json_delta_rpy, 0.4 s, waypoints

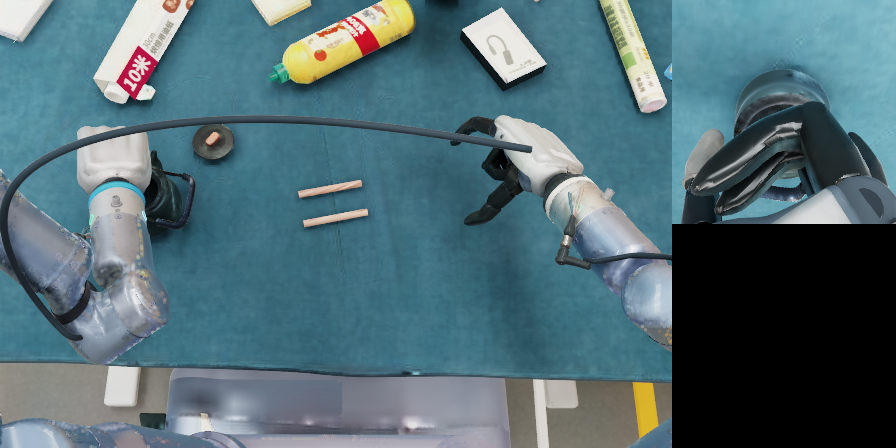R 380 -137 122, -12 81 -57, 99 14 0, 96, tips -29 75 128, -37 159 129, -35 80 77, -48 80 63, -63 76 56. L 373 283 68, 2 -8 -100, 99 14 1, 97, tips 18 74 128, 31 159 131, 34 76 83, 44 79 65, 61 78 58. Camera -4 1 854, 40 2 -92, 6 -100 0

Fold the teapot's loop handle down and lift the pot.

{"right": {"position": {"x": -0.3, "y": 0.4, "z": 0.0}, "rotation": {"roll": 0.0, "pitch": 0.1, "yaw": 0.0}, "grip": 0.98, "thumb": {"thumb_x": 0.1, "thumb_y": 0.6, "thumb_z": -0.3}, "index": {"index_x": -0.1, "index_y": -0.6, "index_z": 0.2}}, "left": {"position": {"x": -2.2, "y": -0.9, "z": -14.5}, "rotation": {"roll": -0.3, "pitch": 0.6, "yaw": -0.4}, "grip": 0.56, "thumb": {"thumb_x": -1.4, "thumb_y": 9.9, "thumb_z": -5.6}, "index": {"index_x": 1.0, "index_y": -7.0, "index_z": 1.4}, "middle": {"middle_x": 0.0, "middle_y": 0.0, "middle_z": -0.1}}}
